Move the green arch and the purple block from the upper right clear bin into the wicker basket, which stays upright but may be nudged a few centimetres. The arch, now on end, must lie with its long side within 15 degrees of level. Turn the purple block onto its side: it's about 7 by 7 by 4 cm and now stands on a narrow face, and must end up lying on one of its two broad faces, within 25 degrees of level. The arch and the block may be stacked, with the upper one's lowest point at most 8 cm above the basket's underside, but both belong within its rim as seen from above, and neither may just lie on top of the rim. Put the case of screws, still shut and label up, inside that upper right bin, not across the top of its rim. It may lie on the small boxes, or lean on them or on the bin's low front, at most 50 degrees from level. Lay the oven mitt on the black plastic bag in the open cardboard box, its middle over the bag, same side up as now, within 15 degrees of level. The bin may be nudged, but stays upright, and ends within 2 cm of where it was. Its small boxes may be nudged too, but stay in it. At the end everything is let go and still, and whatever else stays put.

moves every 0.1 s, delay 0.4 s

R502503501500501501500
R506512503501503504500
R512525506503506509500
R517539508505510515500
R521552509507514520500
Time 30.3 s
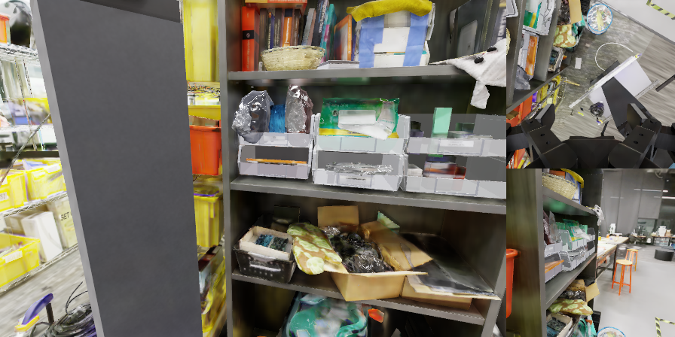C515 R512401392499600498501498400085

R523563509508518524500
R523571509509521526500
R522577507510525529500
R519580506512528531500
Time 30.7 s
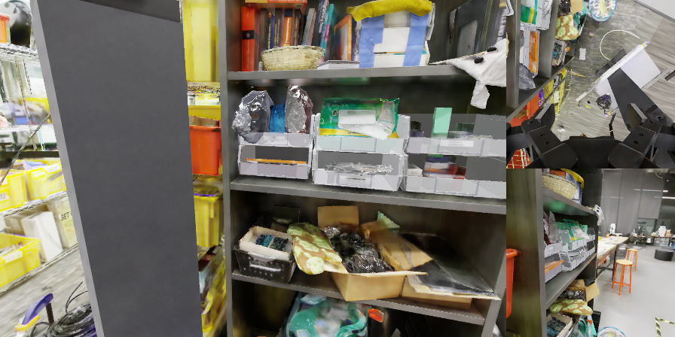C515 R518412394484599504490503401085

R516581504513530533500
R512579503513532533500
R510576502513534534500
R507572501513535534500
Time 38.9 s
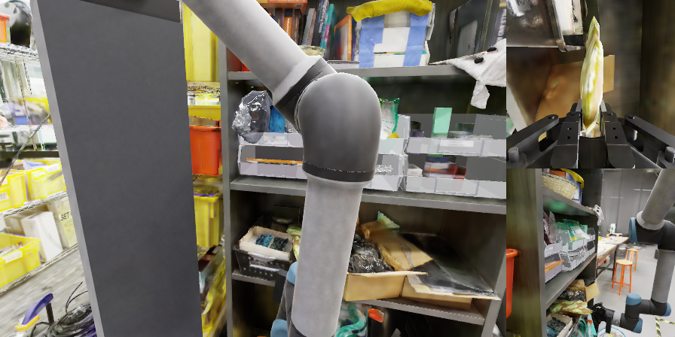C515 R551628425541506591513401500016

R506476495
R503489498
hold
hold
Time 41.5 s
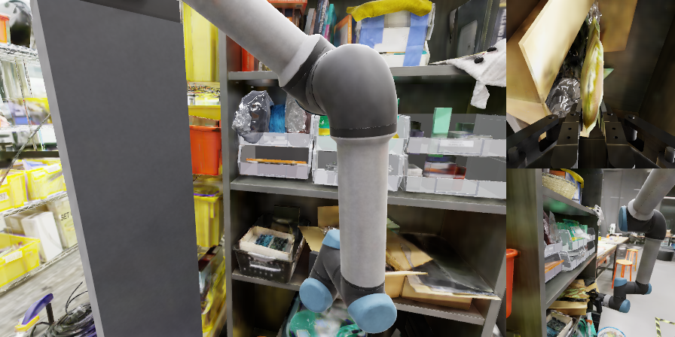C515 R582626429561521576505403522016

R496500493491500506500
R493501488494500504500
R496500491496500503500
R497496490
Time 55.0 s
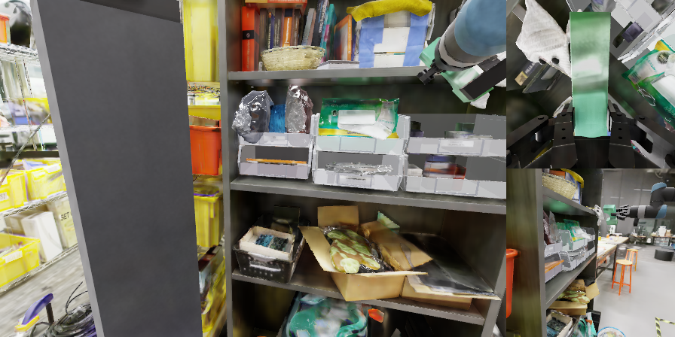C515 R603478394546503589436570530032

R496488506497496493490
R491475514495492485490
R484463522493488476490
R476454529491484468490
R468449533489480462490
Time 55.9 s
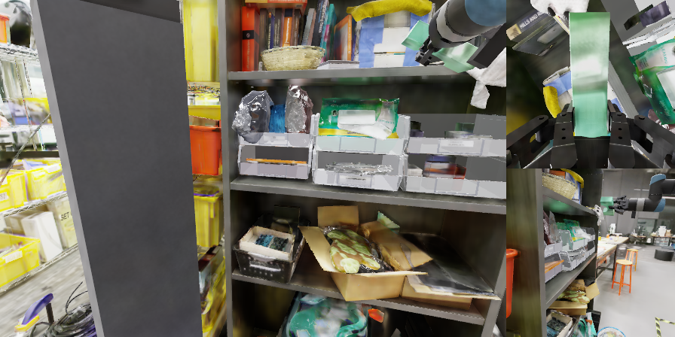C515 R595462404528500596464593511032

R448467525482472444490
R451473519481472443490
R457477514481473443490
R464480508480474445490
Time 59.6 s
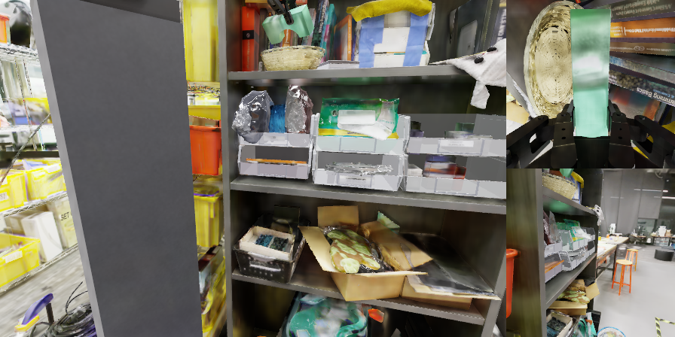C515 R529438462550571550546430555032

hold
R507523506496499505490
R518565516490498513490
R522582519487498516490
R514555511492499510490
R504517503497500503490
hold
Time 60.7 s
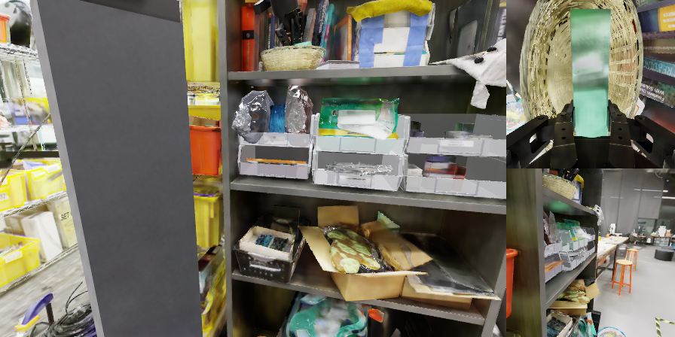C515 R534461467537584541554445563032

R497492496500500500510
R494491493500500500510
R493493492
R494495492
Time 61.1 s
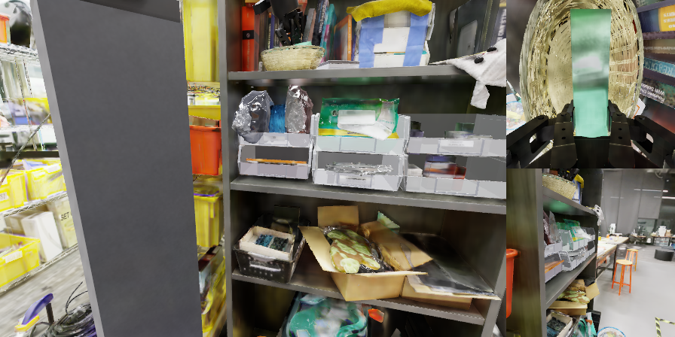C515 R534461467537584541554445563032

R495494494
R495492495
R496486496501500499500
R498483498502500498500
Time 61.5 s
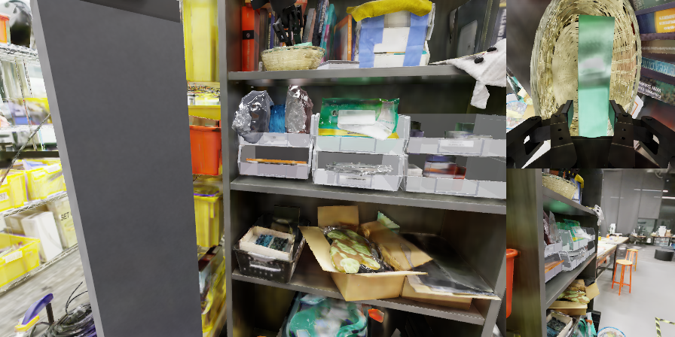C515 R532458465537583541554445563042

R501482501504500497500
R503483503504500497500
R502489502503500498500
R500495501
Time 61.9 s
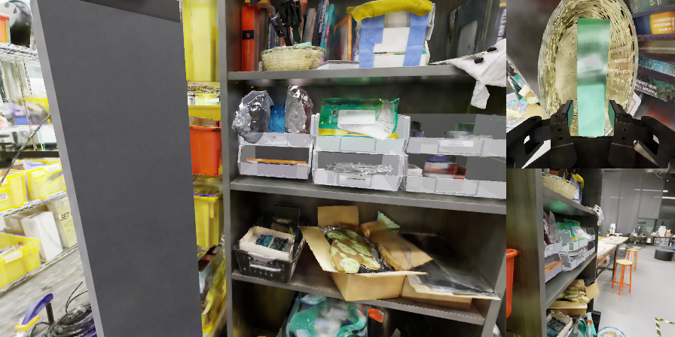C515 R531453463538583542554444563042

hold
hold
hold
hold
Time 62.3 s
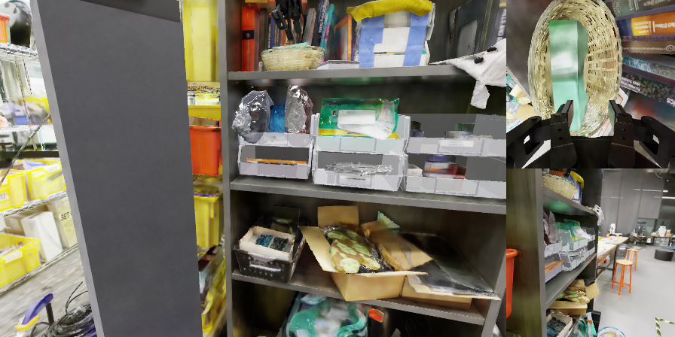C515 R532449464540580545552440561042

R501500506
R501500512
R502500516
R501500511
R502507507499500501500
R502513504498500502500
R504518504497500502500
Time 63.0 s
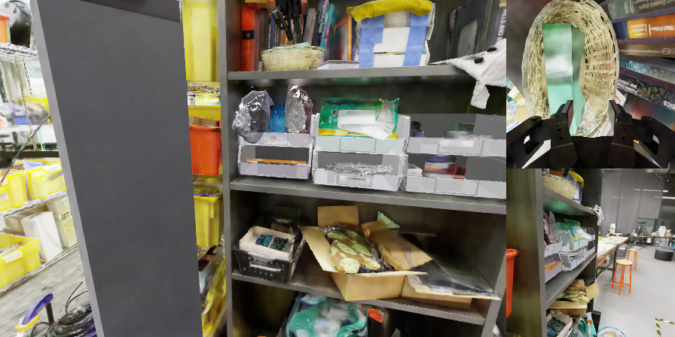C515 R532449468540580545552440560042

R503514503498500502500
R502514503
R501513502
R502514502
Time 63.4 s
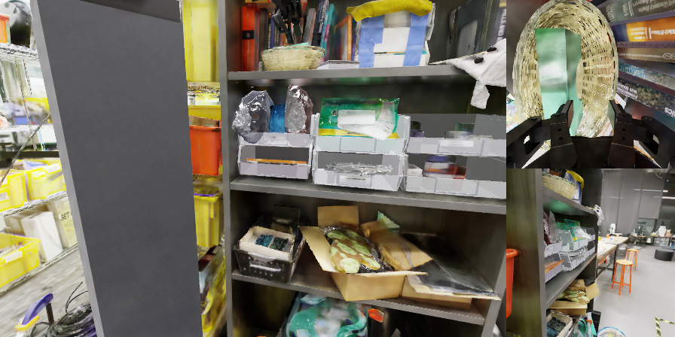C515 R533452470539581544553441561042

R502512502498500501500
R502510501
R502507501
R500500499
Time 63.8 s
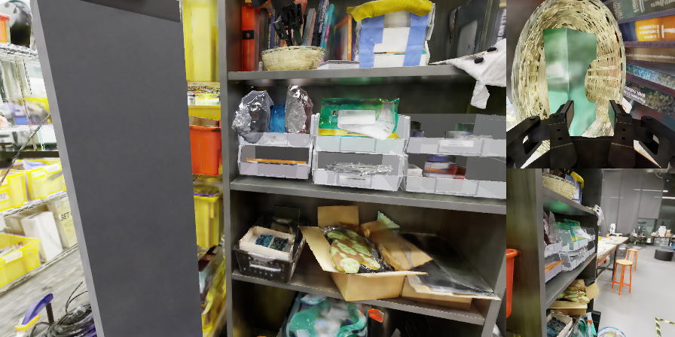C515 R534456470538582543553442562042

R499493498501500499500
R495480494503500497500
R491471491505500495500
R486462485507500493500
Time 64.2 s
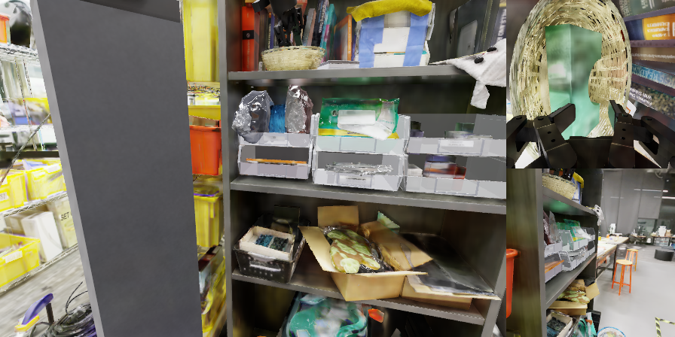C515 R534458471538583542554444562042

R483459481509500492500
R488473486506500495500
R495489494503500498500
hold
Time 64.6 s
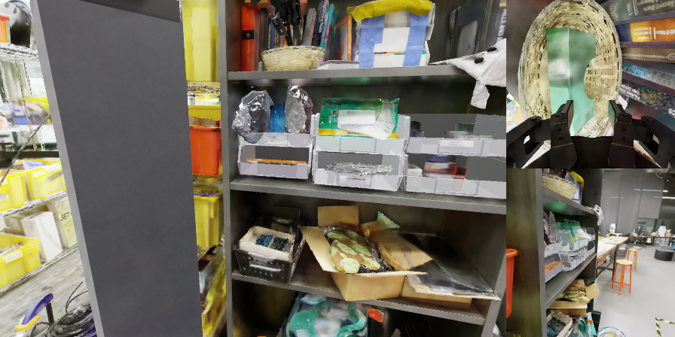C515 R531449468542578546551437559042

hold
hold
hold
R502506502498500501500
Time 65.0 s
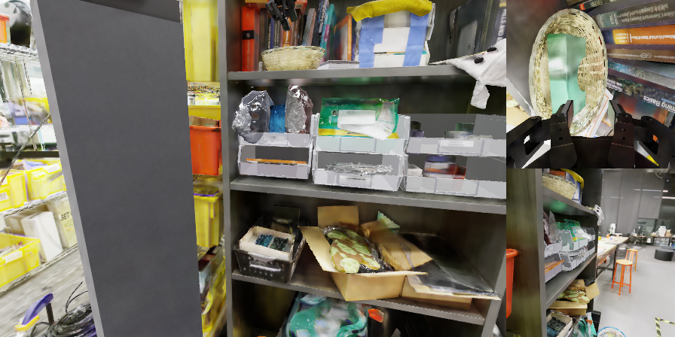C515 R528442465546573551548432555042

R504511505497500502500
R505514507497500502500
R505514507498500502500
R506514507497500502500
R506513507497500503500
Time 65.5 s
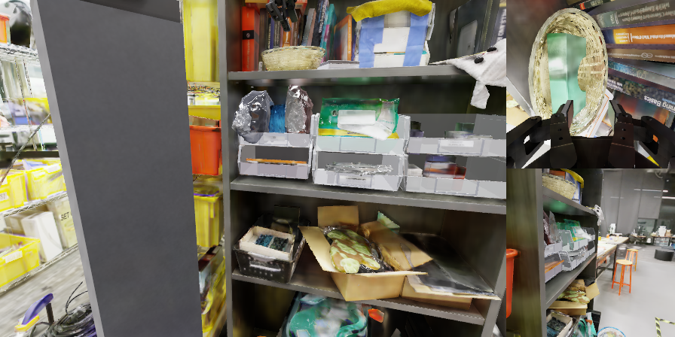C515 R529443465545574550548433557042

R506513508497500503500
R505513508498500503500
R506513508497500502500
R506513507497500502500
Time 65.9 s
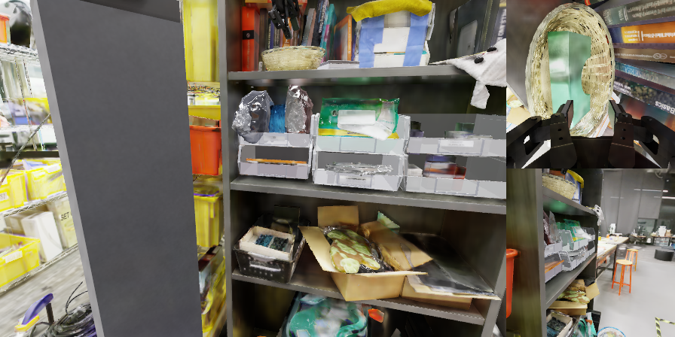C515 R531448467543577547550437559042

R506514507496500503500
R504514505497500502500
R503514504
R502512503
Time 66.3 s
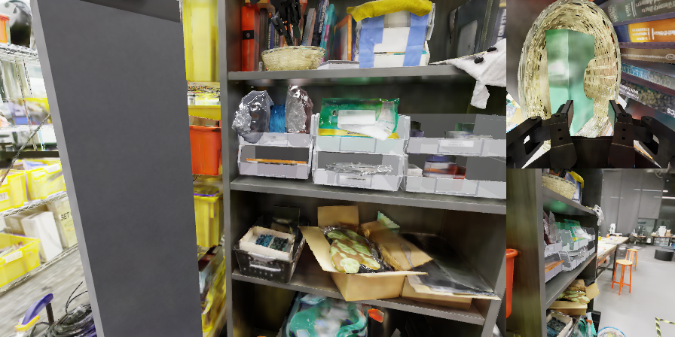C515 R533453470540580544552440561042

R502511502499500501500
R502508502
R501506501
R500498500
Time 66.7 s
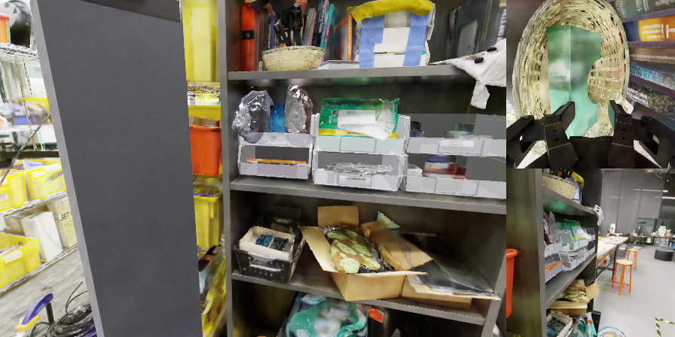C515 R534458471539582542554443562042

R498492499501500499500
R494479495503500497500
R491469491505500496500
R486460485507500493500
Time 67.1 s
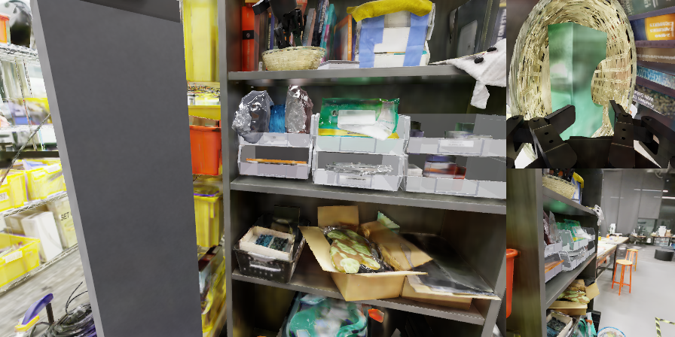C515 R534459472538582542554443562042

R483458482509500492500
R487472487507500494500
R494487495503500497500
hold
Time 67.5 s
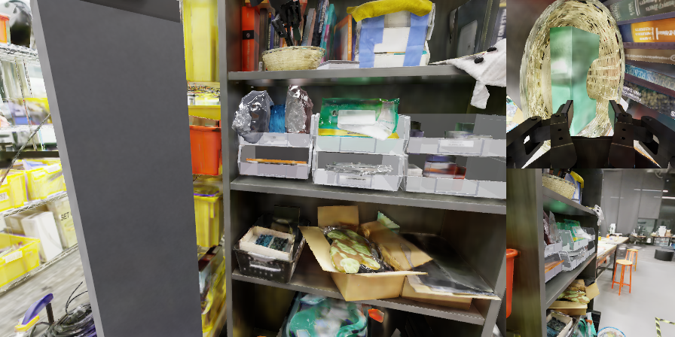C515 R532450469542578546551438559042

hold
hold
hold
R491484487500499500510
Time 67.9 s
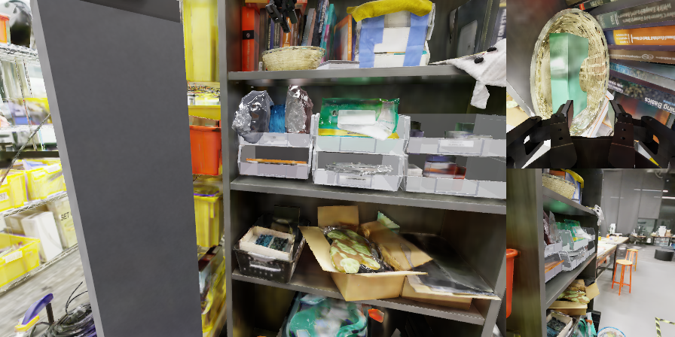C515 R528443465546573550548432556042

R483469474500500500510
R485473477500500500509
R494488490
hold
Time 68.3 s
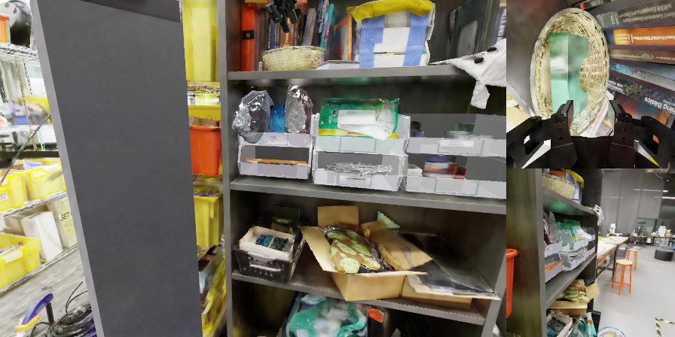C515 R528442465546573550548432556043

hold
hold
R501501499
R505505498499498499500
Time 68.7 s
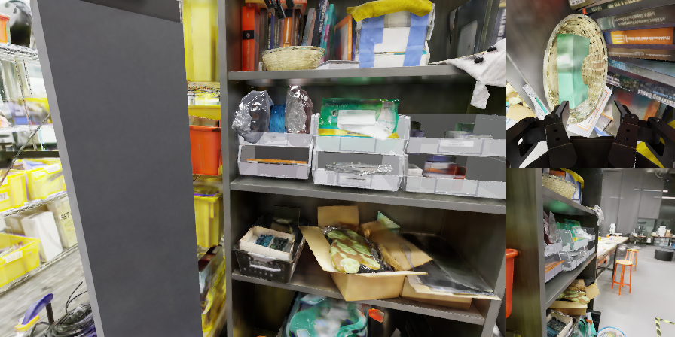C515 R524435459546573550548432556052

R512510497498497499500
R519516495496495498500
R525520492494494497500
R531524489493492496500
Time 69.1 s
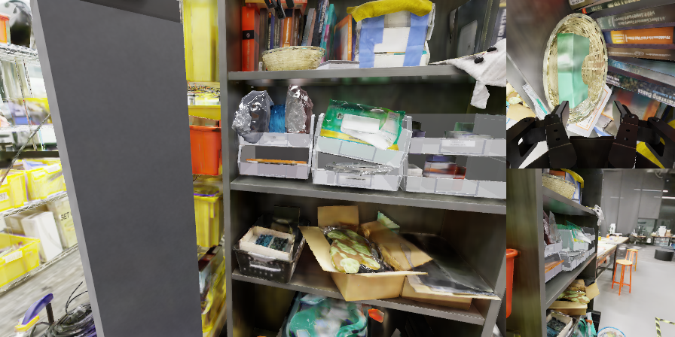C515 R525435459546573550547432556052

R536528486493490495500
R539532483493489495500
R541535480492488494500
R543538476491488494500
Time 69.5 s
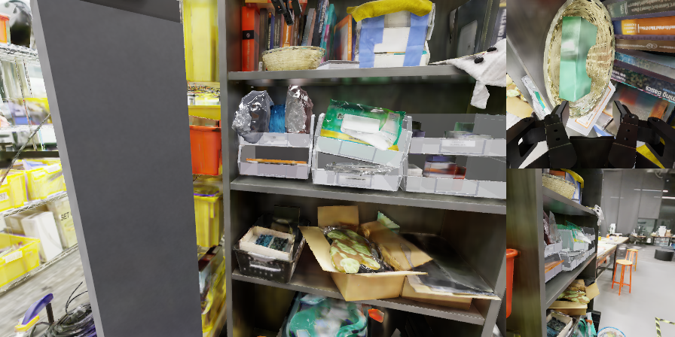C515 R533442456545575549540434564052

R544541472491487493500
R545543468492486493500
R543543464492485493500
R541543461492485493500
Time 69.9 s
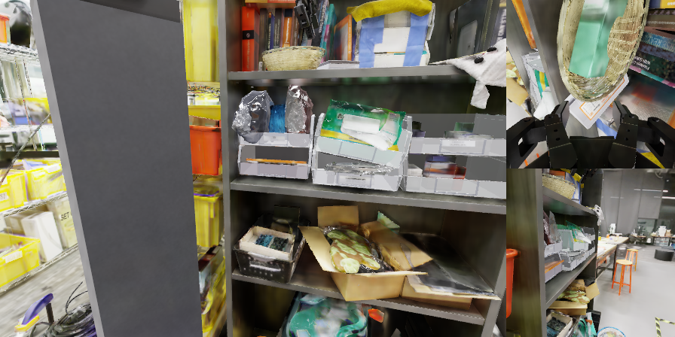C515 R547454449543577548526439575052

R538544459493486492500
R536544457494486492500
R532543456494486492500
R528541455494486491500
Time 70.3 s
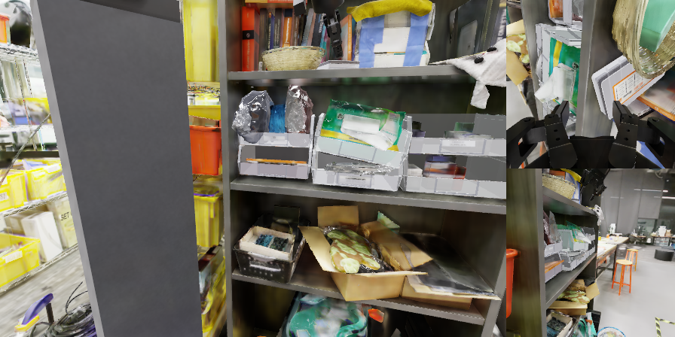C515 R563469436541578547506446584052

R524539456494487491500
R520537457495487491500
R517534459496488492500
R513532461497489492500
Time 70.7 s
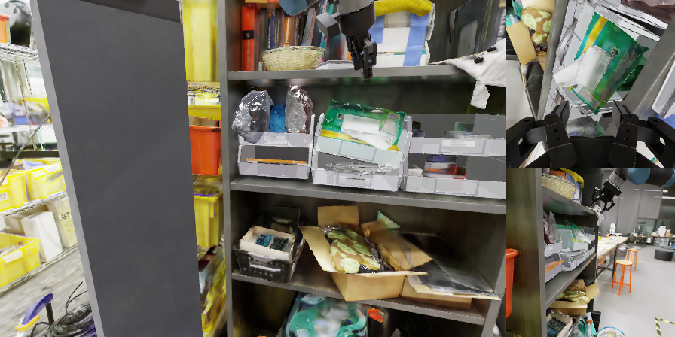C515 R574485420541577549485453587052

R510528465497491492500
R507525470497492493500
R505520475497494494500
R504516480498495495500
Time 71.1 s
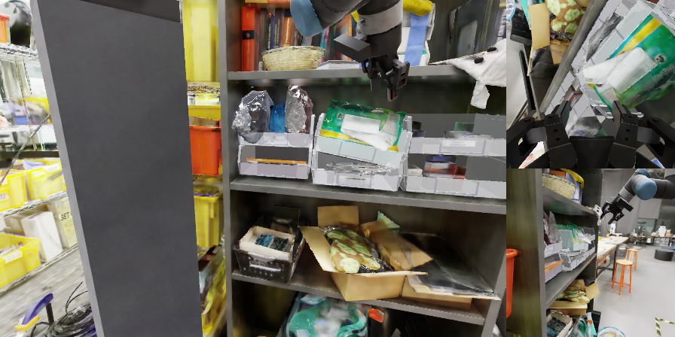C515 R581497405541576551467460586052

R502512485498496496500
R501508491499497497500
R501504496
R501502499
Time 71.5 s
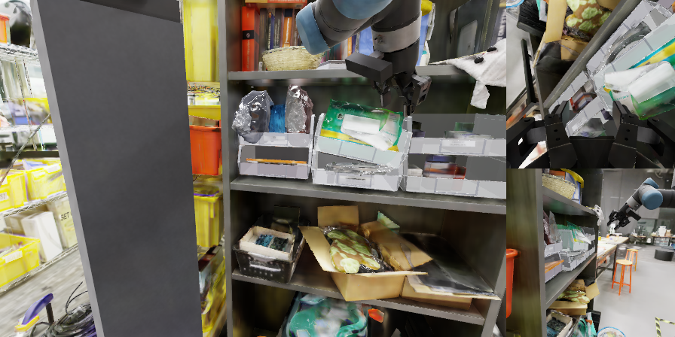C515 R583505395543574552457466584052

hold
hold
hold
hold
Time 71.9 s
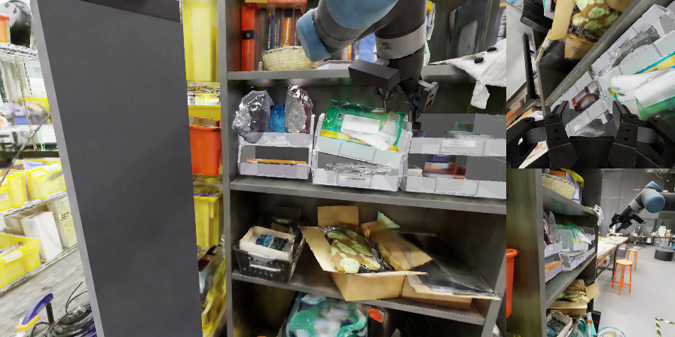C515 R583506393544573552454468583052

R503502502
R512505506501496498500
R524510514502492496500
R537514521502487493500
R546517529503483491500
R552517535503480488500
R555517540504479487500
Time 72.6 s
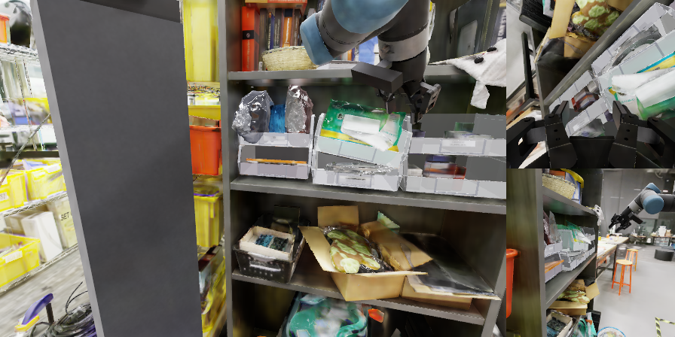C515 R587508395543572555450469581052

R555515544505478485500
R554513546505478485500
R549510548506478484500
R543507547506479485500
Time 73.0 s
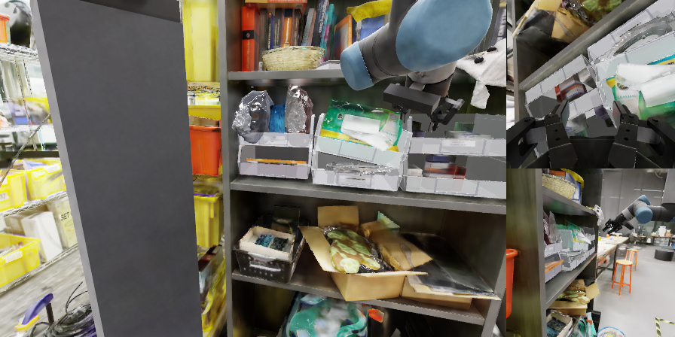C515 R605514406539564567429474566052

R536504544506481486500
R530501539505483487500
R523500533504487489500
R515499526504490491500
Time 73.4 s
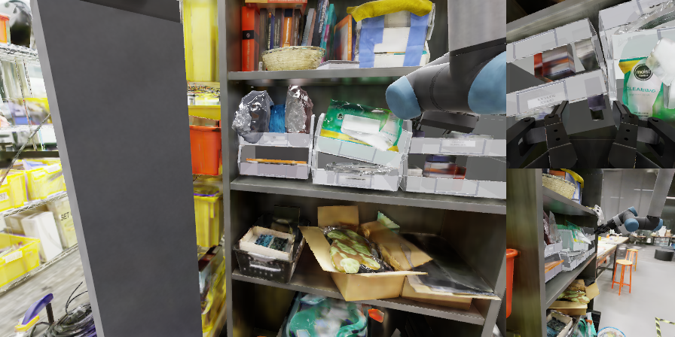C515 R624518423530551580410486542052

R508500517503494495500
R503500508501497498500
R500501503
hold
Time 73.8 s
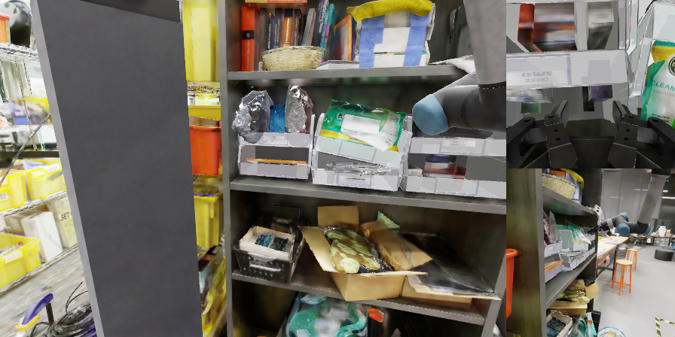C515 R634518435522543588403498525052

hold
hold
hold
hold
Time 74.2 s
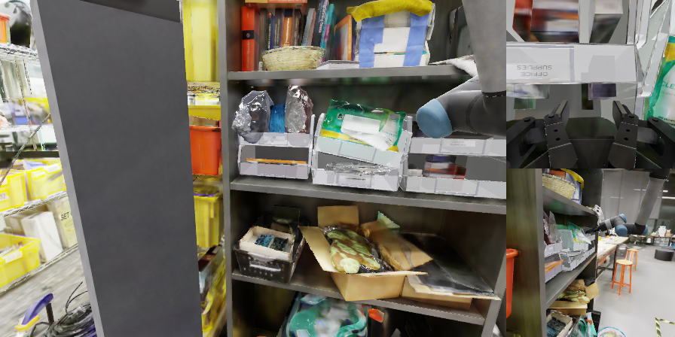C515 R635518437520541589403500522052

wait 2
R503504507502499499500
R506512521505497499500
R506516526506497499500
R503512518504498499500
R500505505
R499502500
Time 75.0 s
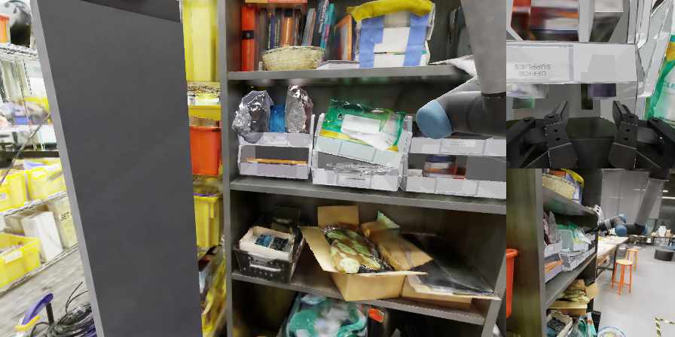C515 R636519440519539590402500521052

R499502500
hold
hold
hold
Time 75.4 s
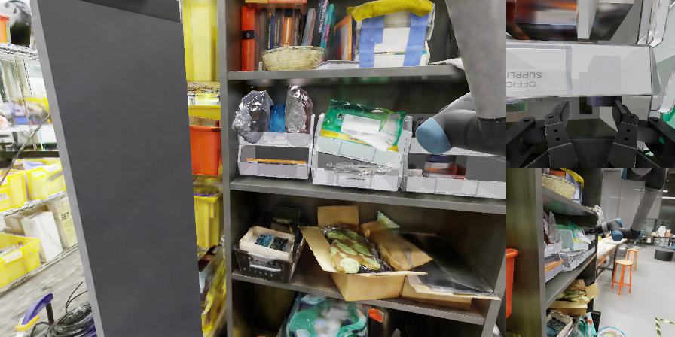C515 R636522444518536592402500519052

R503501502501501500500
R508501505
R512500505503503500500
R512500504503505500500
R512501502504506499500
R512501503504505499500
R513501503504505499500
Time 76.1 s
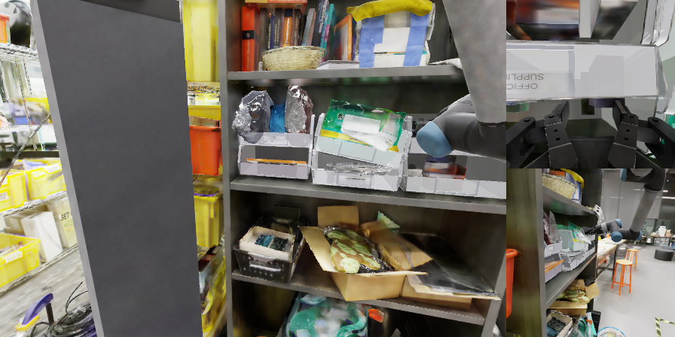C515 R639522446519535592402500521052

R512501504504505499500
R508501503503504499500
R503501501
hold
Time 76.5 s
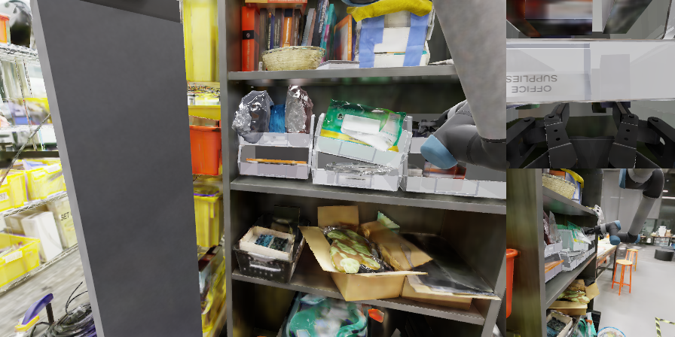C515 R643522446526529592404500527052

R493495496503496499500
R488490492505493499500
R488491492505492499500
R492496495503494499500
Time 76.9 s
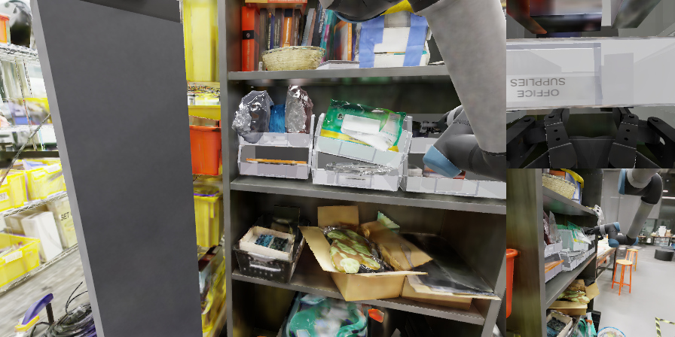C515 R645522447529527592405500530052

R497497498502496499500
R497498498502496499500
R497499498502497500500
R497500498502497500500
